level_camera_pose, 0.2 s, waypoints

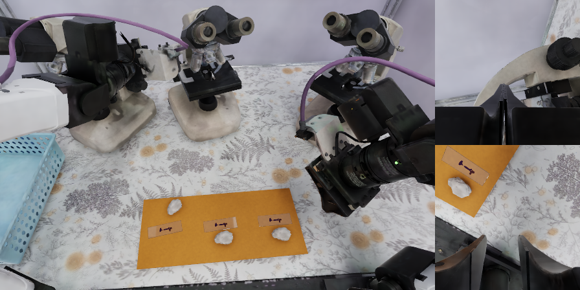R 211 442 213, -23 93 30, 78 -1 63, 39. L -219 322 509, 7 29 95, 11 95 -30, 0. Camera 571, -1 79 61, 100 1 0
R553611303477593530578499563039 L445580377507529595511595470000

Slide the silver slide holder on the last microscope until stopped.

L441588373502537593504593463000
